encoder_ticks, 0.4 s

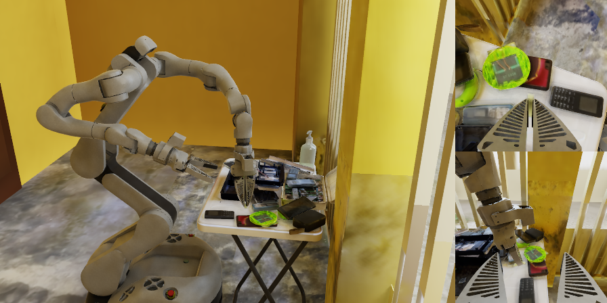R joints -127 2 9 -163 6 -18 6, 338 -256 196, 93 1 -38, 1 -100 -1, 119. L joints -37 -15 107 -54 -86 62 -11, 461 -208 51, 6 -21 -98, -96 -28 0, 8. Camera 544 -1769 843, -9 93 -34, 100 10 0
600,2075,2145,196,2117,1849,2118,119,1627,1880,3269,1435,1069,2754,1918,8

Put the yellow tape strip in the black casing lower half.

600,2075,2145,196,2117,1849,2118,119,1568,1944,3239,1327,1047,2786,1925,4
